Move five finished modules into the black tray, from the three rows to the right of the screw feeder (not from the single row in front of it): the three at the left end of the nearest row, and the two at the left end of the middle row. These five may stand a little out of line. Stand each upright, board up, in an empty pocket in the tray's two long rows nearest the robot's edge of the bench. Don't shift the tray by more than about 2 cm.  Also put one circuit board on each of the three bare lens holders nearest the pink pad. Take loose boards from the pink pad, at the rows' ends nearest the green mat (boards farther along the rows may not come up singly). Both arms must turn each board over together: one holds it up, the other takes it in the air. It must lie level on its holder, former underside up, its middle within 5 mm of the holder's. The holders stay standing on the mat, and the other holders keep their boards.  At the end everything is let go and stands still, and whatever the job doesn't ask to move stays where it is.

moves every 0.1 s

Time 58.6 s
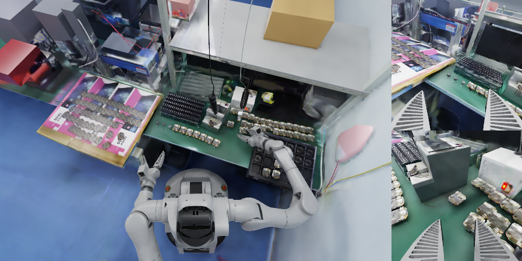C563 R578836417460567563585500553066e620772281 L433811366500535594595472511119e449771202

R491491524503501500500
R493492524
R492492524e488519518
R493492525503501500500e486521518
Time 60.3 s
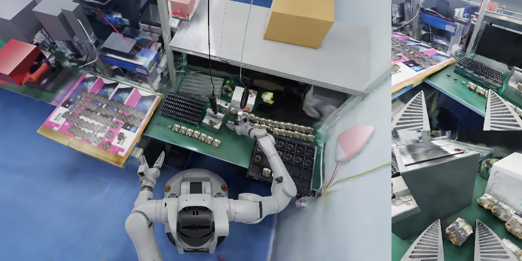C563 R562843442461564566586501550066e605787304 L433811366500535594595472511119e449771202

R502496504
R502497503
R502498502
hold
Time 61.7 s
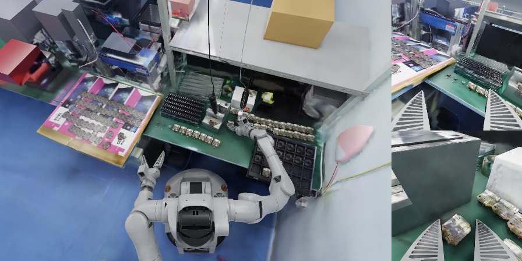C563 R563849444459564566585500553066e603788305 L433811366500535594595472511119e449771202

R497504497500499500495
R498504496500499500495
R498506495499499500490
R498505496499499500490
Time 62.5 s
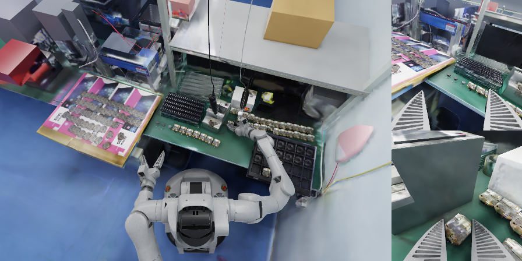C563 R562849443459564565584500554052e603788304 L433811366500535594595472511119e449771202

R500501499499500500495
R500501500499500500505
R500491500
R500482500
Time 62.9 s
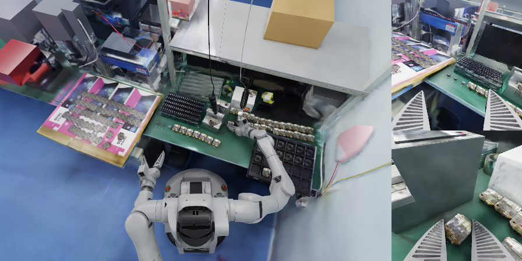C563 R562849442459565564584500554052e603788305 L433811366500535594595472511119e449771202

R507475499
R514473498
R527483487
R537492479
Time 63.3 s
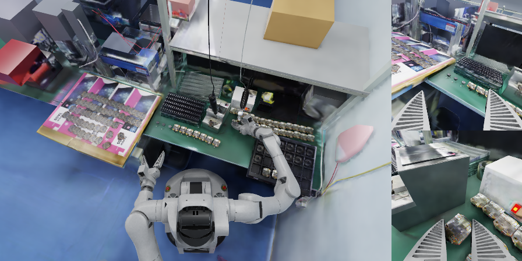C563 R568840441459564565584500554052e608784303 L433811366500535594595472511119e449771202

R530498473
R519499469500501500500
R509500467
R505503465e509495465
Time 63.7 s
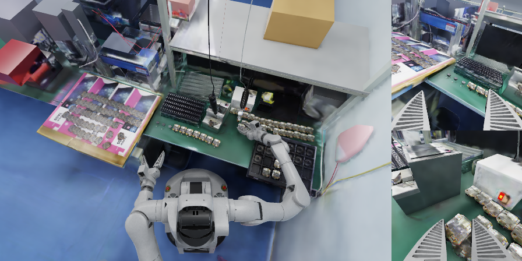C563 R579837429460563566585499552052e616778289 L433811366500535594595472511119e449771202

R503502465500500500500e505498465
R501506463
R501508462
R501505464
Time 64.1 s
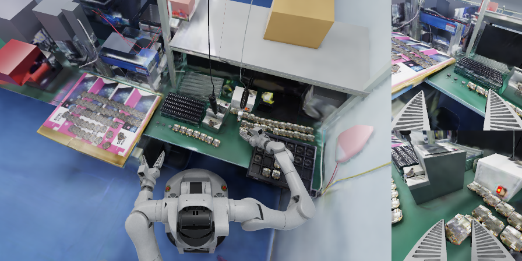C563 R582835417461563567585498552052e618777276 L433811366500535594595472511119e449771202

R501505464499500501500
R500504464e494505464
R502503459500501500500e492506459
R504502455
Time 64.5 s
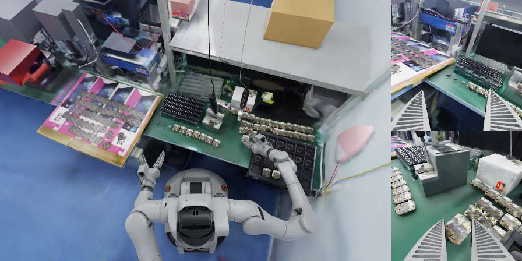C563 R583833404461562569586497551052e616777261 L433811366500535594595472511119e449771202

R507504443
R510502435499501500500
R513505430
R516508430500501501500
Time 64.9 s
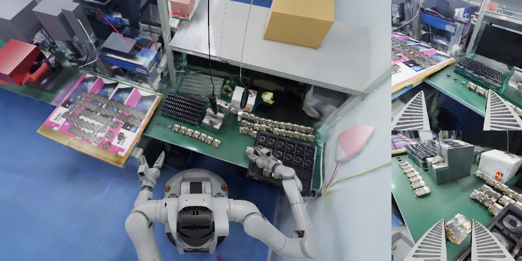C563 R589833379462562569586496551052e610774238 L433811366500535594595472511119e449771202

R520509435501502501500
R521509440
R518507454
R515505467500501499500
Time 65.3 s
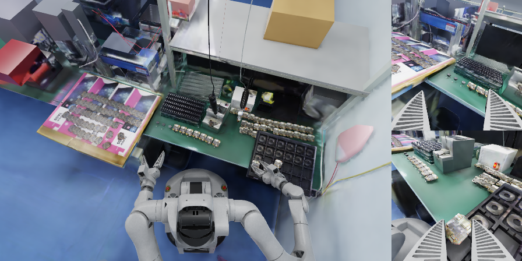C563 R596836358463561570587497549052e600769221 L433811366500535594595472511119e449771202

R508502483
R503500494
hold
R501498501
R501498501
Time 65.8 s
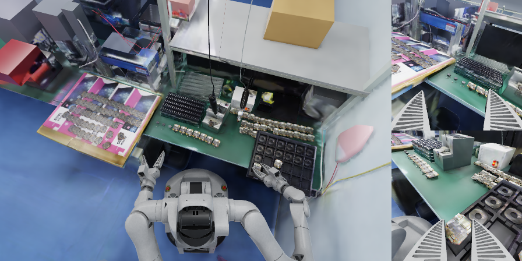C563 R597837355463561570587496549052e598768218 L433811366500535594595472511119e449771202

R501499501
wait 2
R500505501
R500512501
R499515500500501501500
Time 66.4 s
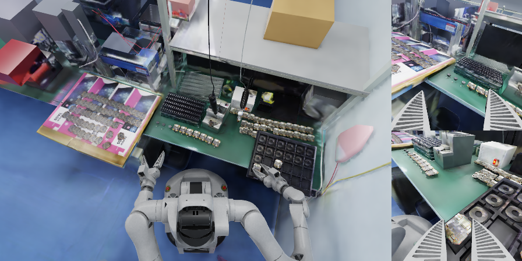C563 R598840355463561570587496549052e598769218 L433811366500535594595472511119e449771202

R501515501
R500509501500501500514
R500502502501501500510
R499500501501500500506
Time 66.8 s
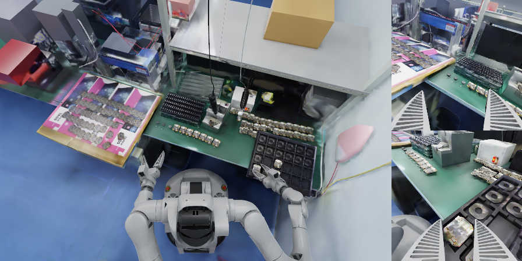C563 R598842355464561571588496548061e597770218 L433811366500535594595472511119e449771202

hold
hold
R498501501
hold
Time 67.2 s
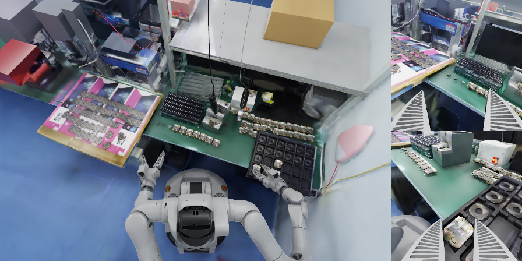C563 R598842355464561571587496548061e597770218 L433811366500535594595472511119e449771202

hold
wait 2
R500489500
R500477500
R488472512499497501500
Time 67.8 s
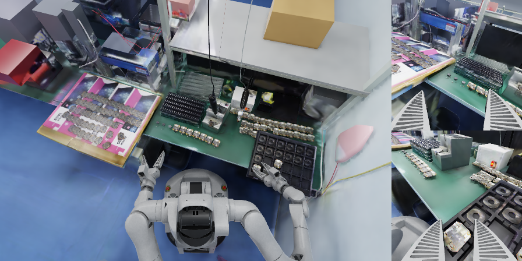C563 R598837357464561571587495549061e599769220 L433811366500535594595472511119e449771202

R476475523498494501500
R468483542498490501500
R466491555498488501500
R476498562498488501500
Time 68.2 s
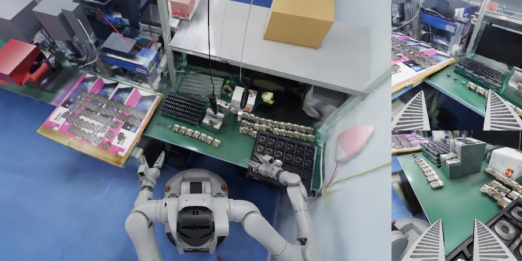C563 R586833373454563563580499560061e611770236 L433811366500535594595472511119e449771202

R487500565499489500500
R495500557500492500500
R498496550501494500500
R499495540501495500500
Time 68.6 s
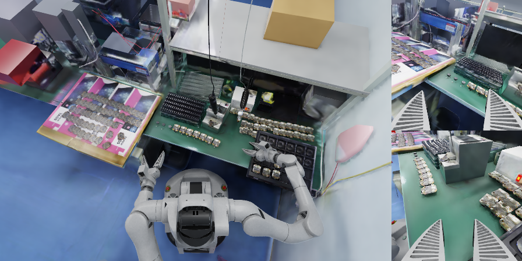C563 R584837392448564556574501568061e620771261 L433811366500535594595472511119e449771202

R500493535501496500500
R499493530501497500500e502502531
R500492528e499507527
R501491528502499500500
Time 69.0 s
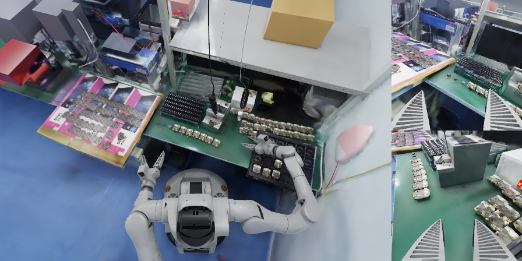C563 R583837401446565554571501570061e621771272 L433811366500535594595472511119e449771202

R502493526
R501490527
R501489528e493514525
R500488528e489519525
